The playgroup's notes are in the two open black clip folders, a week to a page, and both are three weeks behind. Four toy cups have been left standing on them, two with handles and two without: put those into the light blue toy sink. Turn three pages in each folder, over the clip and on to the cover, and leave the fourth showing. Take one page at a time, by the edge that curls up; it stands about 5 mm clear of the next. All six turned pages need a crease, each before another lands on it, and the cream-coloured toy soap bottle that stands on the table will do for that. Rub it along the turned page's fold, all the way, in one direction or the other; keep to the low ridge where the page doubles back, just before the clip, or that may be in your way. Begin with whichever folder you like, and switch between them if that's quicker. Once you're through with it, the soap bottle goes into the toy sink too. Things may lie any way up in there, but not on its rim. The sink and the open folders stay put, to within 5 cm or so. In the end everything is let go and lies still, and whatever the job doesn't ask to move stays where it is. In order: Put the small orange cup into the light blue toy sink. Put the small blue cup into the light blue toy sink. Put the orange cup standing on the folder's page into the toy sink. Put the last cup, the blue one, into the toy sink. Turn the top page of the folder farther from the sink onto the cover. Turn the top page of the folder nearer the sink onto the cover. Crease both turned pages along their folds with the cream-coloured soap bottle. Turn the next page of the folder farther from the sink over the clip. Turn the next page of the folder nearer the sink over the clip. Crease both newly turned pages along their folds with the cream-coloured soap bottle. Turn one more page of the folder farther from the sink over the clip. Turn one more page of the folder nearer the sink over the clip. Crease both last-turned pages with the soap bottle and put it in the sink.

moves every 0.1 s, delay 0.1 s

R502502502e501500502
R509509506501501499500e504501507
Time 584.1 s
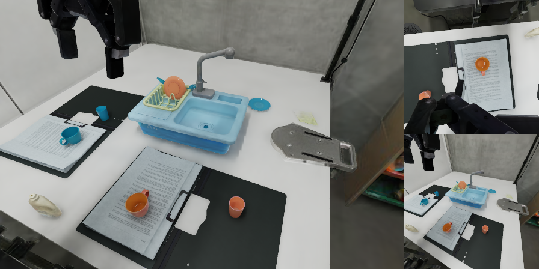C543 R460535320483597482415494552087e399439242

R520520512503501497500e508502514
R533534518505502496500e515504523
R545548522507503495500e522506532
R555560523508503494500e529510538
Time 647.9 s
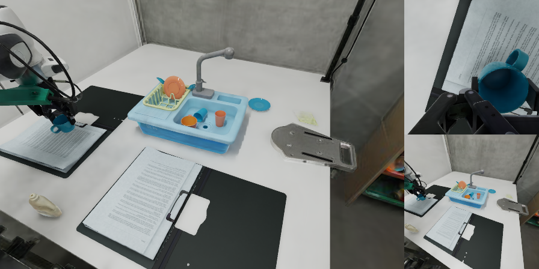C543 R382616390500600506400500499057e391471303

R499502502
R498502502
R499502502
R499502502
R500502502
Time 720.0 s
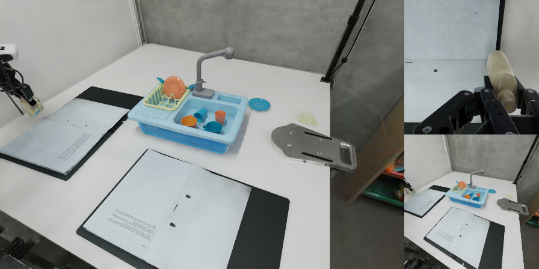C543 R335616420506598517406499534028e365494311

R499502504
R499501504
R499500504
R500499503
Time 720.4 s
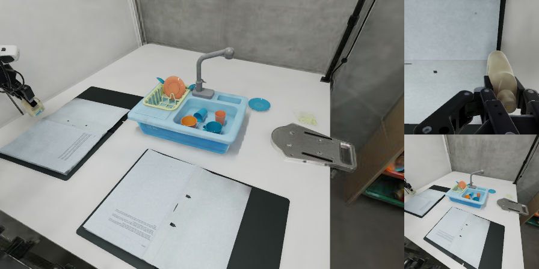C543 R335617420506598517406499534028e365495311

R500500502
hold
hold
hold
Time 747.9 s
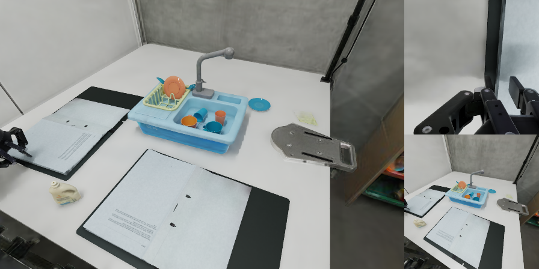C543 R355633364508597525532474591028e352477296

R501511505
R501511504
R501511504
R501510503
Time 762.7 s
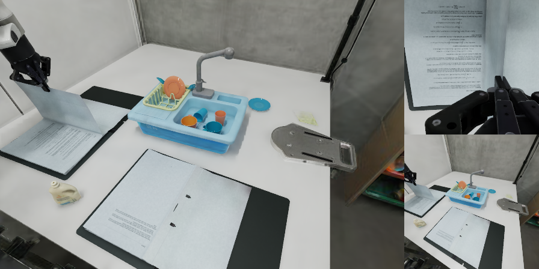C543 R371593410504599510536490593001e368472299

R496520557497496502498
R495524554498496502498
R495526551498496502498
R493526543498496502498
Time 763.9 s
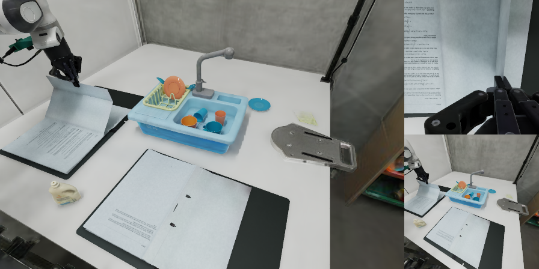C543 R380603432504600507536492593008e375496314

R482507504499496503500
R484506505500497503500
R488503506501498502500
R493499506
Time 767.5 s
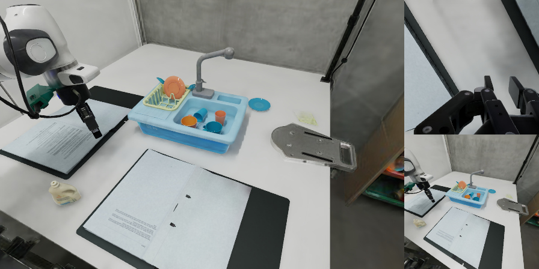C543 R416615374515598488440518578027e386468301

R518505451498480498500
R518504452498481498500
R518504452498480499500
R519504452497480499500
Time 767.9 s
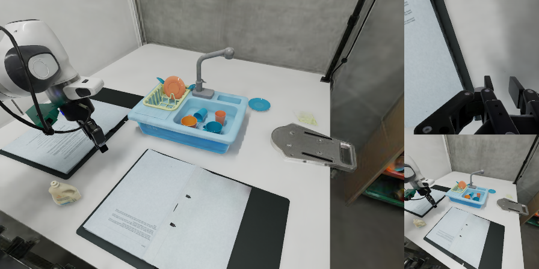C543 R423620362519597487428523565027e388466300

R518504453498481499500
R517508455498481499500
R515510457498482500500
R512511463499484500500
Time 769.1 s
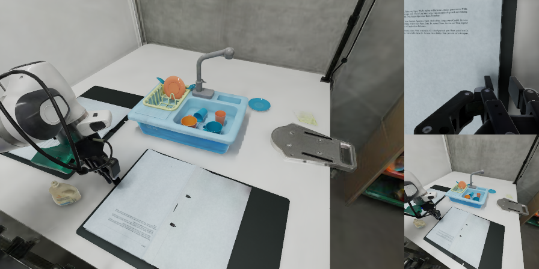C543 R434632342525596487414528542027e391471303

R500509499502497501500
R499510499502497501500
R499510499502497501500
R498508499
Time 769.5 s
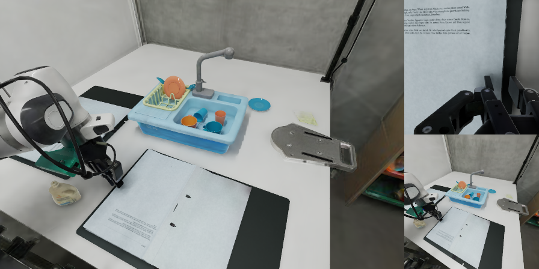C543 R435634341525596487413528541027e391472305

R497505499
R496503500
R496501500
R496501500
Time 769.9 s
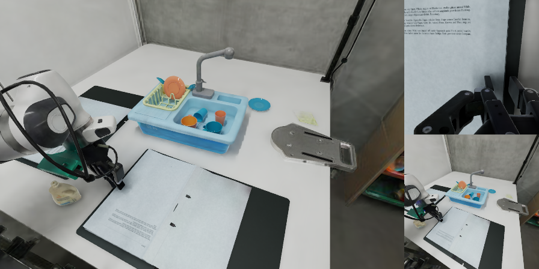C543 R436636341525596487413528541027e392474305

R496501500
R496501499
R497500497
R497500497
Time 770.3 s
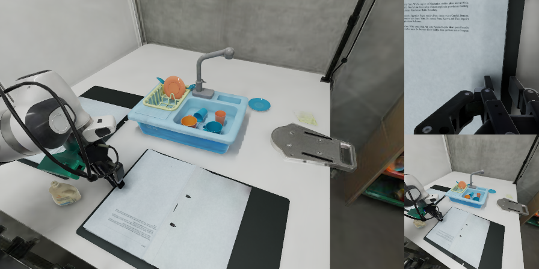C543 R435636342525596489412527539027e392474306

R498499496
R498499497
R499498498
R499498500
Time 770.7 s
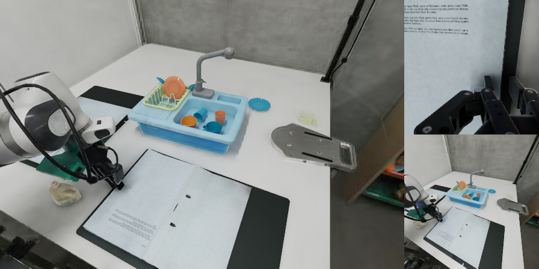C543 R435636341524596489412527539027e393474306

R499498500
R499498500
R499498500
R499498500
R499497500
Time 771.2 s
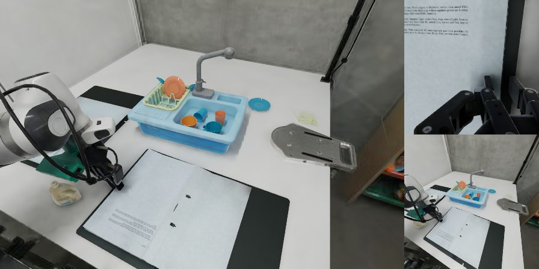C543 R435636341524596489412527540027e393474306

R499498500
R499498500
hold
hold
hold
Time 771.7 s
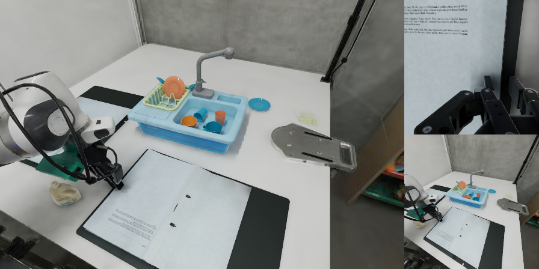C543 R435636341524596490412526540027e393474305

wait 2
R504500501
R508500502
R510500503
R513500504
R514500504
R515500505
R514501506
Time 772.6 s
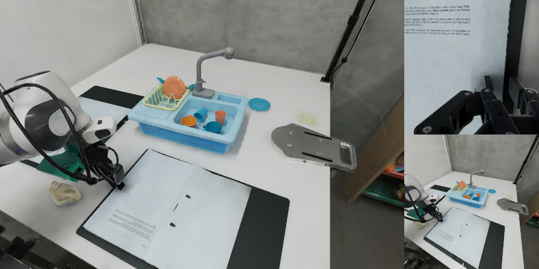C543 R436636341524596490413526541027e393473305

R514501506
R512501506
R510502505
R511499503
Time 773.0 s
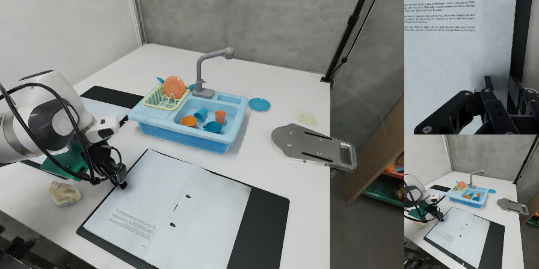C543 R438635341524597490413526541027e395473305

R512496502
R514491501
R516487500
R519482497
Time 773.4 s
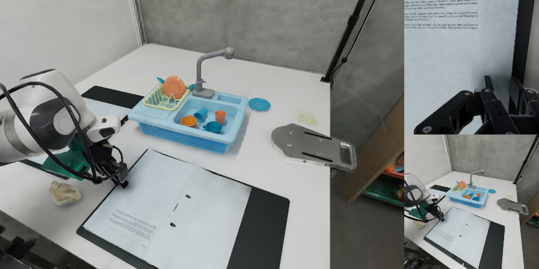C543 R439634342524597490413526541027e395472304

R521479494
R523477490498499500472
R522477488498499500472
R516483490498499500476
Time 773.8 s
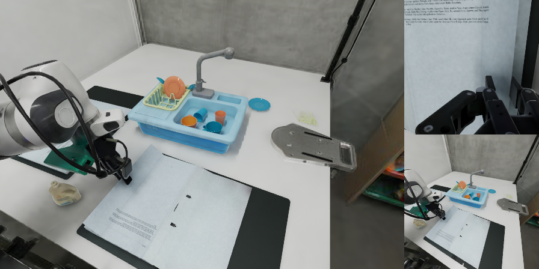C543 R444629341525596490413527541014e397469302

R510489493498499500486
R506495495498499501495
R504498496
R504500496
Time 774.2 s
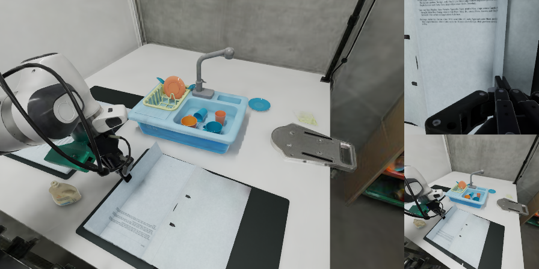C543 R446626340525596490413527542001e398466299

R504500496
R503500497
R503500498
R502500499
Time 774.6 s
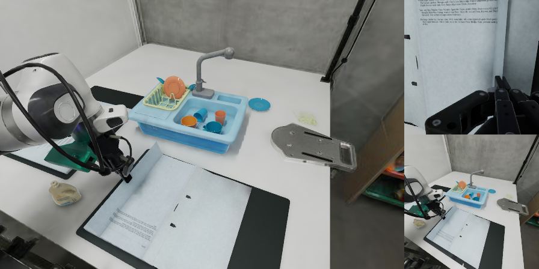C543 R446626339524596489412527540001e399466299

hold
hold
hold
hold
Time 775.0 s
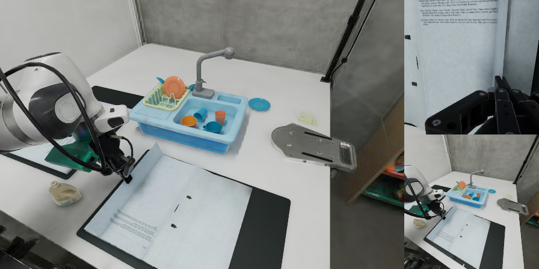C543 R447626339524596489412527540001e399465298

R504478498501499501498
R508456494
R518437490502498504498
R527426486504498506498
R538430484506498508498
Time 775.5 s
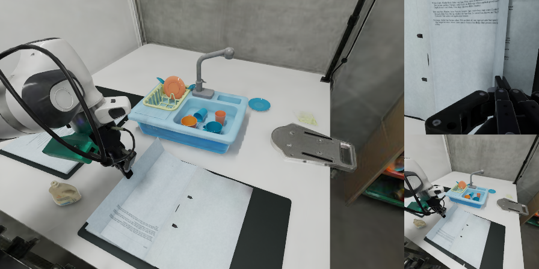C543 R450617338523597488412526539001e401460292

R546438484507498509498
R544455487506498509498
R542470491506498507498
R530484497504498505498
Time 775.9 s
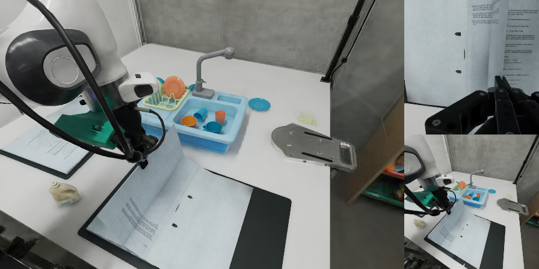C543 R465599332514599492410516540001e409449275

R530493499503498504498
R534498500503498504498
R540502500502498503498
R546505499502498502498
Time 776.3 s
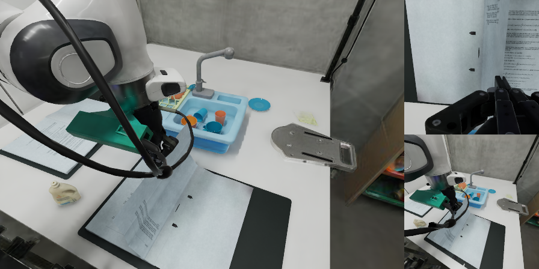C543 R474595328508600496409509540001e413448271

R549512500
R549518501
R546523502
R543526502
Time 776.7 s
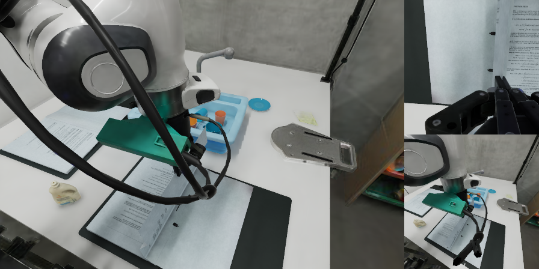C543 R487595323505600497408506539001e419450271

R534526502
R527525501
R522524501
R519523499
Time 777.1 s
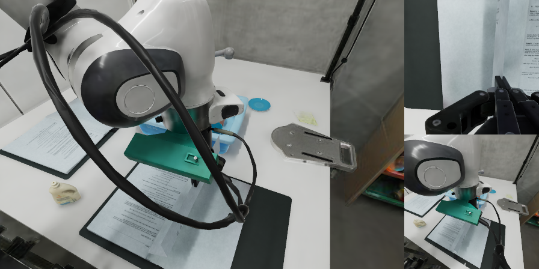C543 R496601319504600496408505539001e424454273

R515519501
R510517503
R506515505501500499514
R504513505501500499510
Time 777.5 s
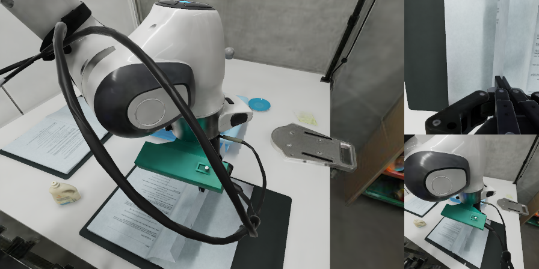C543 R499602318505600497408506539001e427456274

R503513506501500499510
R503512506500500498505
R505510506
R506506505
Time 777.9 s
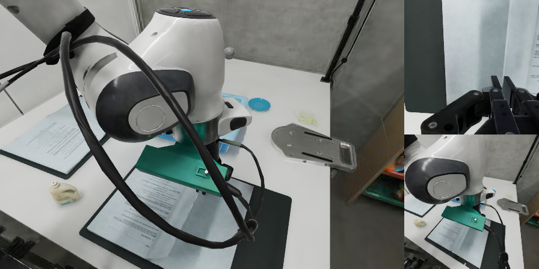C543 R498605318505600497408506538011e428457275

R505502504
R503498503
R501497502
R500497501
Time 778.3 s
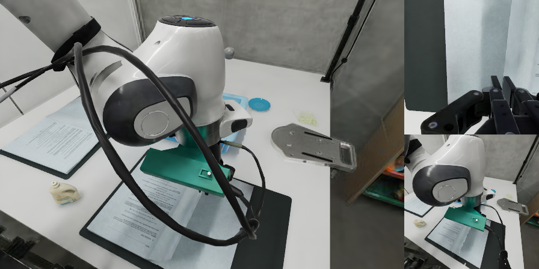C543 R500606319506600497408507538011e429458277

R499498499
R500484498500500500540
R501471496500500500540
R502458496500500501540
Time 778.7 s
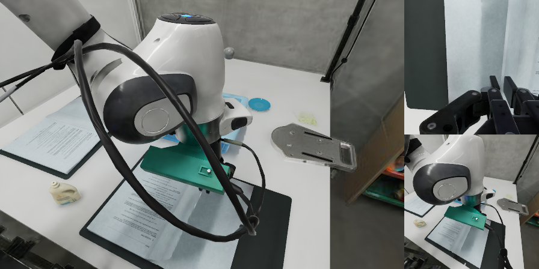C543 R500605320507600498408507539019e428458276

R500449495499500501540
R497458494499499502540
R495472493499499501532
R493486492498499501522
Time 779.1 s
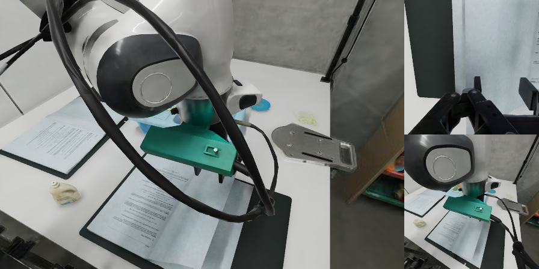C543 R502594321507600499408507540056e424454272

R493495491498499501513
R492498490497499501500
R492498490
R494497492
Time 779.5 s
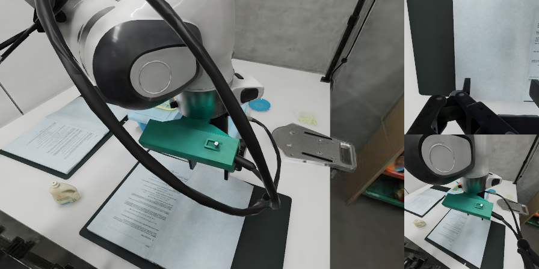C543 R502593320507600498408507539073e423452271

R495496495
R497496497
R498497499
hold
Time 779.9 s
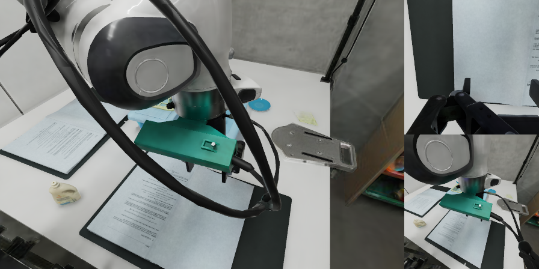C543 R501592319506600497408507539073e423452270

hold
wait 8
R499502502e501501501
R492504508501502500500e498501503
R480507516501504500500e495500506
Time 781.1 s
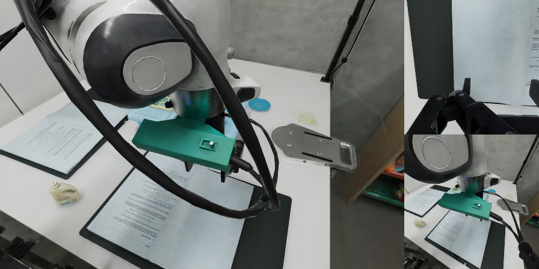C543 R500592319506600497408507539073e422451270

R466511525502507501500e491500509
R453514532503510500500e486500512
R441517537504512500500e482499513
R430519539505515500500e478499514
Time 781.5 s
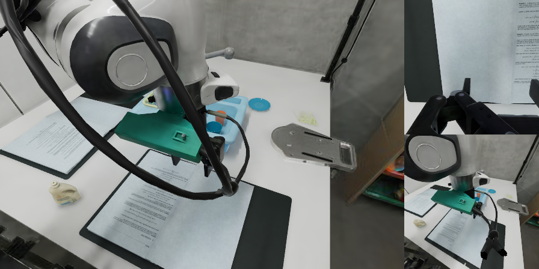C543 R488595327505600497412506546073e418451273

R422520537505517500500e475499514
R415520533505519501500e472498513
R411520527505520501500e470498511
R409519520505521501500e469497509
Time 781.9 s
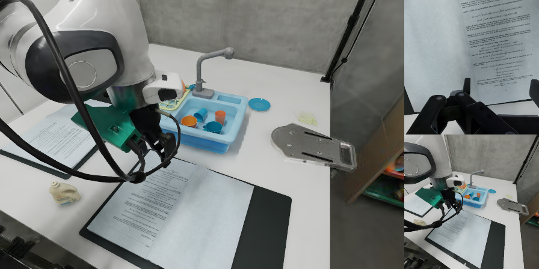C543 R466600337505600498419505559073e412451277

R409518512505522500500e468497507
R411516504504522500500e467496504
R414514497504522500500e467496501
R419512491504522500500e468496499
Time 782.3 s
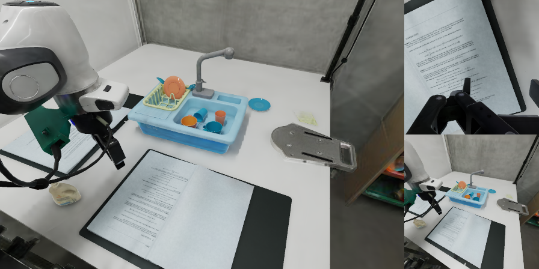C543 R438607341505600500433503574073e402451280

R427509486504521500500e470495496
R435507482504520500500e473495494
R444504480504518500500e476495492
R454502480504516500500e480495491
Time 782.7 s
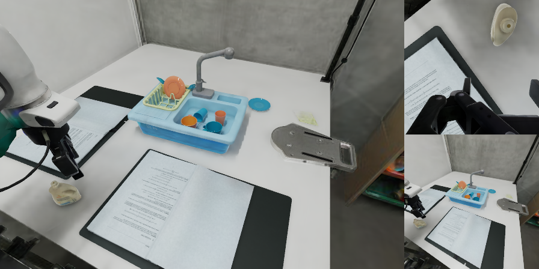C543 R413612337506600500451503587073e391451281

R463500482504514500500e484495490
R473498486503511500500e489495491
R483497490503508501500e494495492
R493495495503505501500e498496493
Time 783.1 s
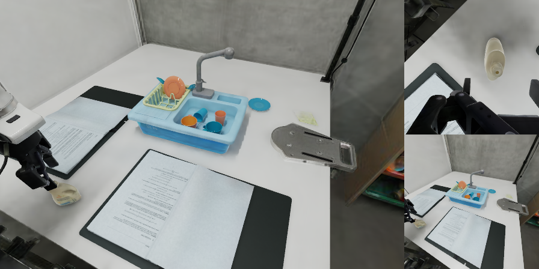C543 R403613332507600501460502592073e386450281

R498495499503503501500
R500495500502502501500
R500495501
R500495501
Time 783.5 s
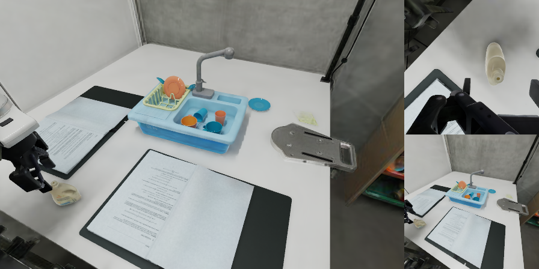C543 R402613331506600501463501593073e385450280

R500495501
R499495500
R499497500
R499498499
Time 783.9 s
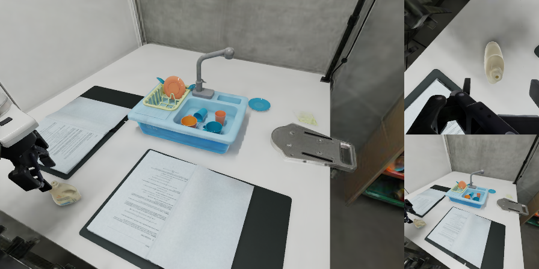C543 R402612332506600502464500593073e385450279

hold
hold
hold
hold
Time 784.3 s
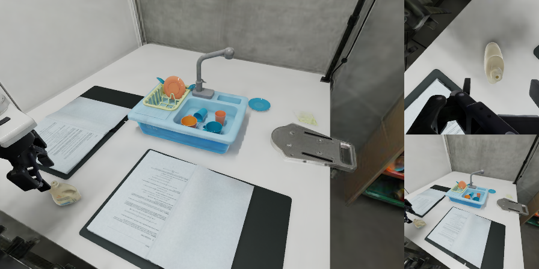C543 R402612331506600503464500593073e386450279

hold
R502511501
R502521502
R503530502
R506536501
R506532502
